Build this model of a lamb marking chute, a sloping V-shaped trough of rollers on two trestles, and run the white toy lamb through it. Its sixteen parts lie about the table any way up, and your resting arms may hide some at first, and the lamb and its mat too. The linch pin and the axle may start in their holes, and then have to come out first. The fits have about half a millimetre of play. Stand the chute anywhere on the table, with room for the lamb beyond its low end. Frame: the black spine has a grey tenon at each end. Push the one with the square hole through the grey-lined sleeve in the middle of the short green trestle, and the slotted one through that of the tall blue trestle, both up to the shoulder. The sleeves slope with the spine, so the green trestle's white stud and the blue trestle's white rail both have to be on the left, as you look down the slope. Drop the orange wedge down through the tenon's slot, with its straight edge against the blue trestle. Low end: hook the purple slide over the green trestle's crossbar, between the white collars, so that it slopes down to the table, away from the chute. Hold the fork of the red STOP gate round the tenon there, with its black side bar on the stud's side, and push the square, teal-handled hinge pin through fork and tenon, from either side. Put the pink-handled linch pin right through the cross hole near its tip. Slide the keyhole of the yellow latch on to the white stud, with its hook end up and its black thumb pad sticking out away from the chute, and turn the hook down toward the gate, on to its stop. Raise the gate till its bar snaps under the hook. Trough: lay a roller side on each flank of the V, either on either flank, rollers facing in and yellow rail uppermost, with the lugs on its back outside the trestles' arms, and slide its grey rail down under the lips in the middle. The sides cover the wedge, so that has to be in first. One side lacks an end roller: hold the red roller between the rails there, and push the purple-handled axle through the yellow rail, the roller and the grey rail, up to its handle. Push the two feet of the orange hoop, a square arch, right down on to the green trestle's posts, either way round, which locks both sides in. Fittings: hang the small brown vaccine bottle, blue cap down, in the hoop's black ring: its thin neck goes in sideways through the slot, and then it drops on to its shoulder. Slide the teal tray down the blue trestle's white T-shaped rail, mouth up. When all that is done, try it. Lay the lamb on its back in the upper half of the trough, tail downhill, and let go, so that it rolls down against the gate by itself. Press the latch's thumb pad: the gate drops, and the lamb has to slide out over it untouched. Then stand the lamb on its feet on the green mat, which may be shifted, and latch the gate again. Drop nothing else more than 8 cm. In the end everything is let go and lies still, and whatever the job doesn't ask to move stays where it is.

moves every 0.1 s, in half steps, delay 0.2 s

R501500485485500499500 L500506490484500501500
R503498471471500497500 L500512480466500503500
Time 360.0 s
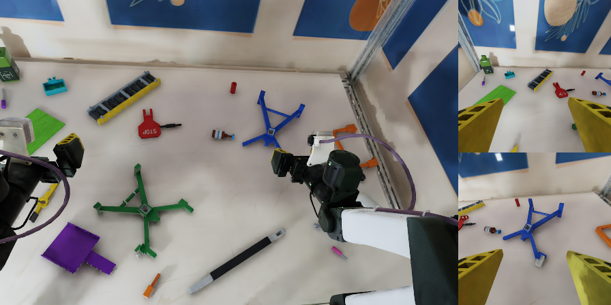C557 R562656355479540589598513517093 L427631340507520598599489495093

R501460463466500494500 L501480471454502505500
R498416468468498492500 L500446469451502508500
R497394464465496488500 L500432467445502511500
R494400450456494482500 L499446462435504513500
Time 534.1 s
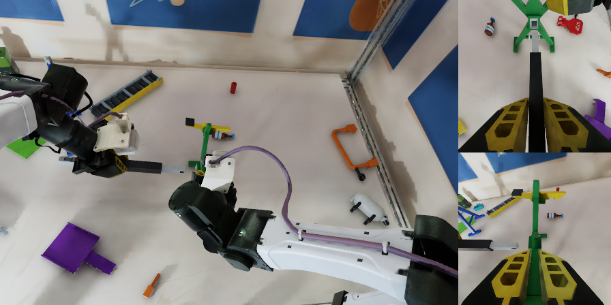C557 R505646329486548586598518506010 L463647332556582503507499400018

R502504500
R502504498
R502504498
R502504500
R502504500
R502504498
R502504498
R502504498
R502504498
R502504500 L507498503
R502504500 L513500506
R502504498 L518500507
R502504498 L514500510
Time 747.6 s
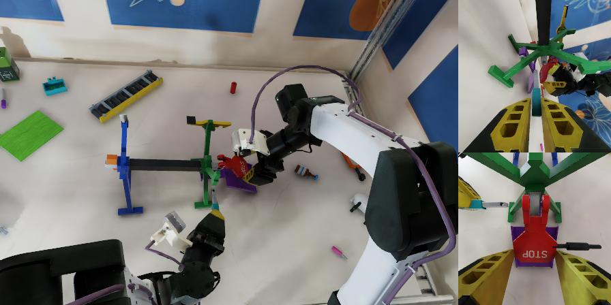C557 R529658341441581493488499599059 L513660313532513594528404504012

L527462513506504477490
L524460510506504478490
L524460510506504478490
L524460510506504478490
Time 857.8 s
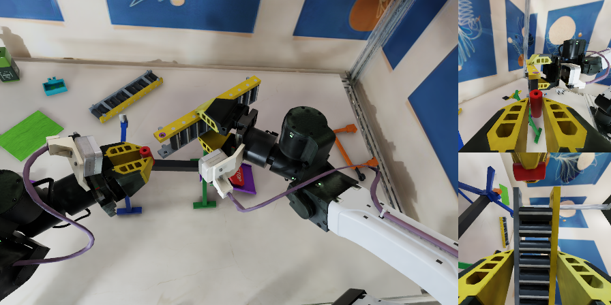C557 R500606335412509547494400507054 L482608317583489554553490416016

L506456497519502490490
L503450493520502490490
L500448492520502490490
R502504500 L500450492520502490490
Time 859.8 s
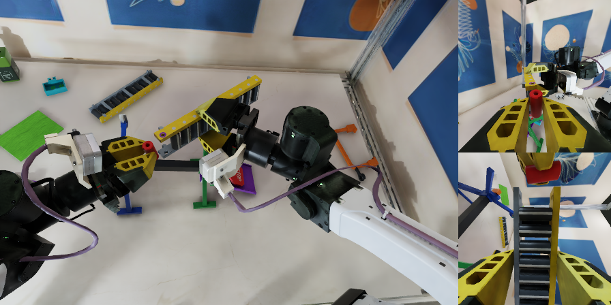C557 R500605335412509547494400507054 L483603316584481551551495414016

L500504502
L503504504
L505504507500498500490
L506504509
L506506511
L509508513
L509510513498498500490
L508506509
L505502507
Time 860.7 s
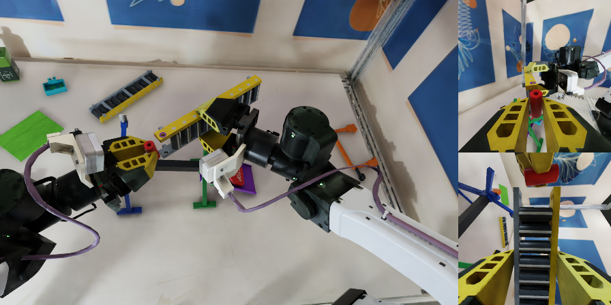C557 R500605335412509547494400507054 L484604317584482551551495414016

L503502507
L503502507
L503502507
L503502507
L503502506
hold
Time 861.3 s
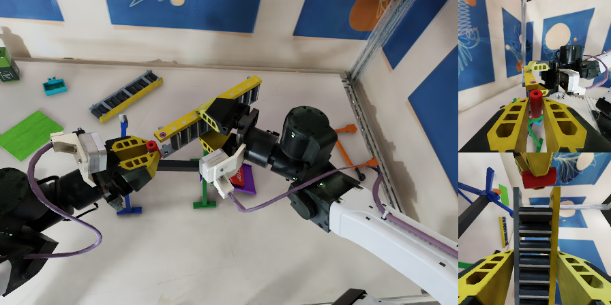C557 R500605335412509547494400507054 L485604318584483552552494415016

hold
hold
hold
hold
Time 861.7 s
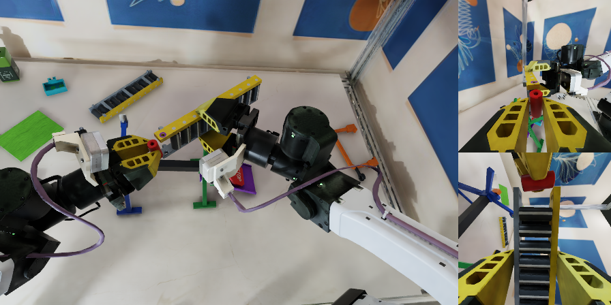C557 R500605335412509547494400507054 L485604318583482552552494415016

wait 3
L500500500502500498490
L502502502
L502504502
L502506500
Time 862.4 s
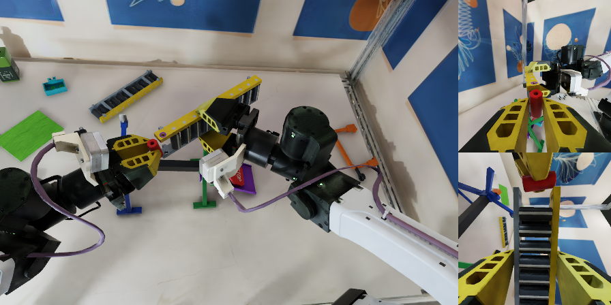C557 R500605335412509547494400507054 L485604318583481552552495415016

L502508500
L502512500496500501490
L502518500494500503490
L502520500491502506490
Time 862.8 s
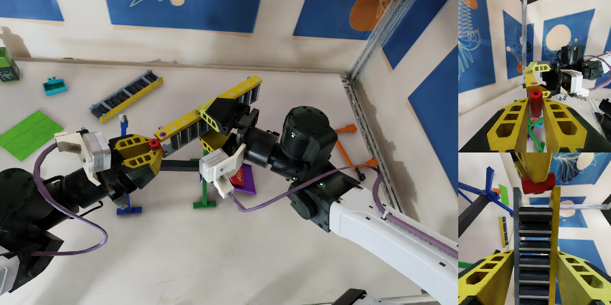C557 R500605335412509547494400507054 L486604319583480552552496415016

L504524501487502509490
L504524501486502511490
L504520501486502511490
L504516499486502511490
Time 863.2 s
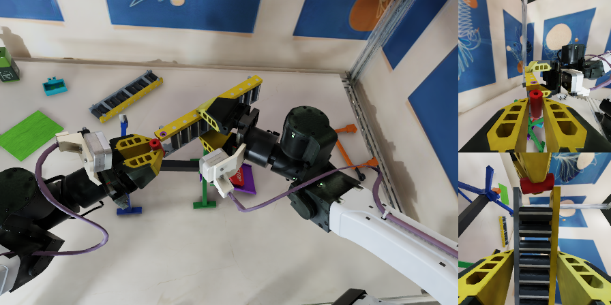C557 R500605335412509547494400507054 L486605319583482553553495415016

L504516497486502511490
L504516497488502511490
L504514497488504511490
L504514497490504510490
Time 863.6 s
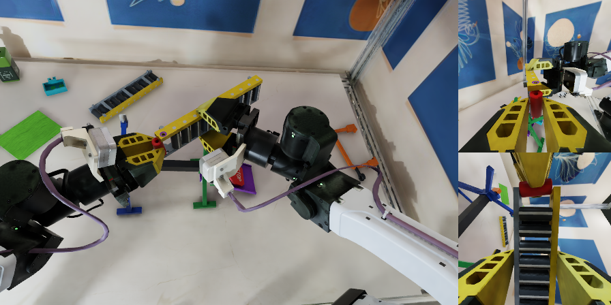C557 R500605335412509547494400507054 L486605320584487553553494415016

L506512497490504510490
L505512495490504510490
L507512495490504510490
L507512495489504508490
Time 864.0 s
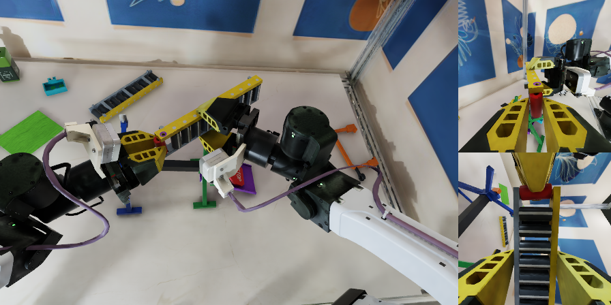C557 R500605335412509547494400507054 L487605321584491554553494416016

L507512497489504508490
L506508497491504508490
L506504497491504508490
L505504495493504505490
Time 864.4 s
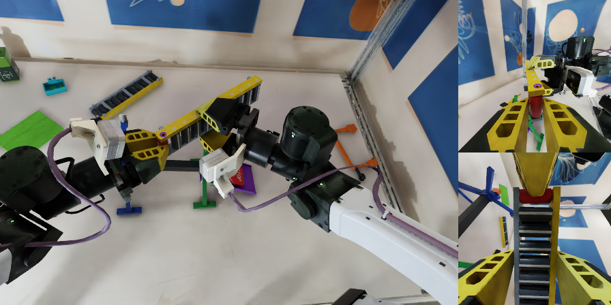C557 R500605335412509547494400507054 L488605322584494553553493415016

L503504493494504503490
L502504491
L500504492
L500504492
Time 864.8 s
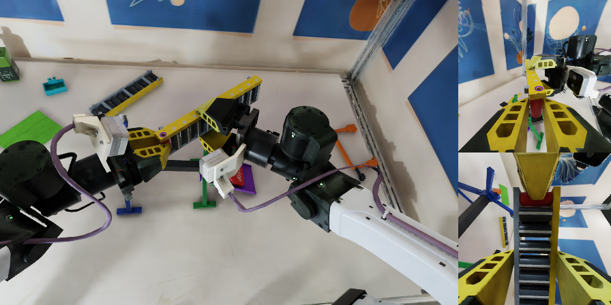C557 R500605335412509547494400507054 L489605322585496553553493415016

L500504492
L500504492
L501502494
L501502496
L501502496
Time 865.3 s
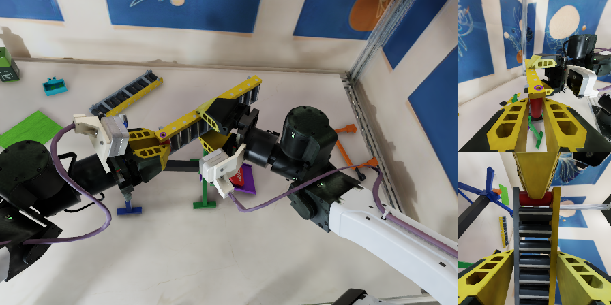C557 R500605335412509547494400507054 L488605322585496553553492415016

hold
hold
hold
hold
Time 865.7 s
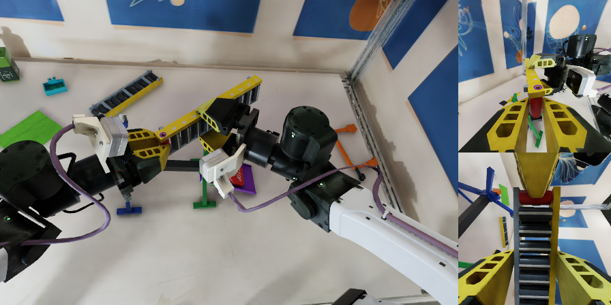C557 R500605335412509547494400507054 L488605321585497553553492415016

hold
hold
L504500497
L504500497
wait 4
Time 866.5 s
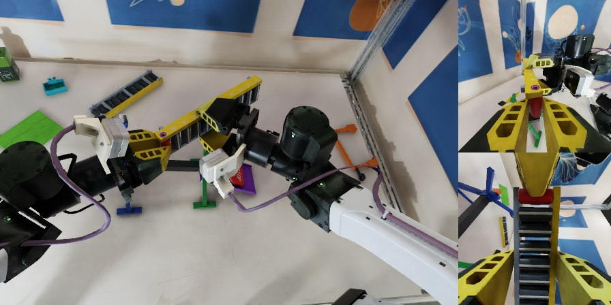C557 R500605335412509547494400507054 L489605321585497552552492415016

L500500500500498500517
L498500500500498500517
L498500502500498500513
L496496503
L496496503
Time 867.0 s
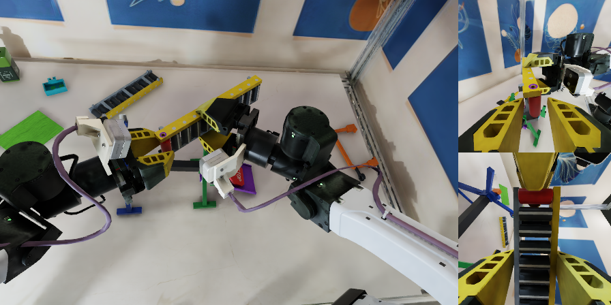C557 R500605335412509547494400507054 L489606320586498551551491415032

L496494503
L496496503
L496496503
L498496502
L498496502
L498496502
L498496502
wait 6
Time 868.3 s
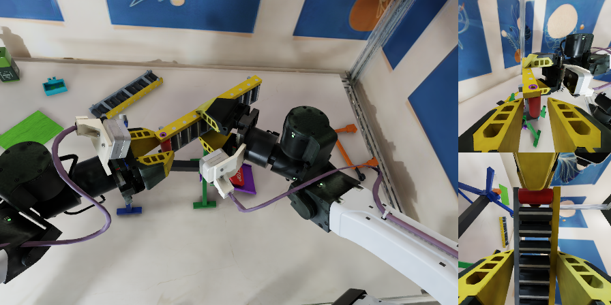C557 R500605335412509547494400507054 L489605320586497551551492414032

hold
hold
L484508489496502503500
L469514477494504503500
L465526468491508508500
